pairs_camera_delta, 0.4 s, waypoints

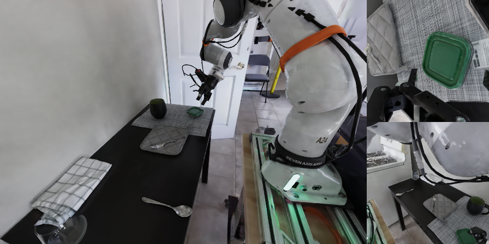R 103 -120 926, -48 87 1, 43 22 88, 84. Camera 479, -4 -84 -54

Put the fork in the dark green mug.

position x=-67 y=+60 z=-125 rotation rx=+20.0 ry=-22.7 rz=-3.5 grip=-1
